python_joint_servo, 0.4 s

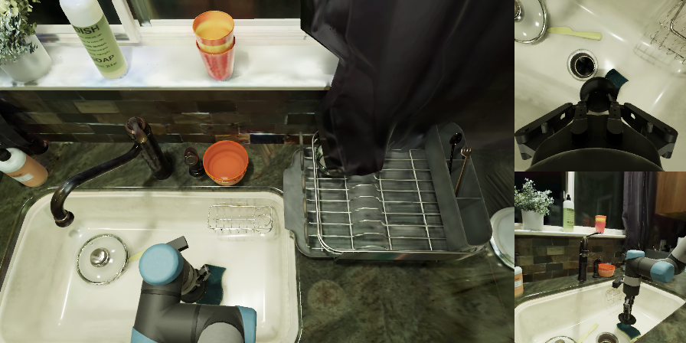R joints -183 -65 125 -150 -90 -29, 482 109 -83, 0 0 -100, 44 -90 0, 33. Camera 358 -74 823, 45 1 -89, 1 -100 -1
arm.servo_j([-3.194, -1.129, 2.184, -2.626, -1.572, -0.507])
arm.gripper.move(0.033)

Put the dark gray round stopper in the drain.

arm.servo_j([-3.070, -0.987, 2.105, -2.689, -1.572, -0.541])
arm.gripper.move(0.000)
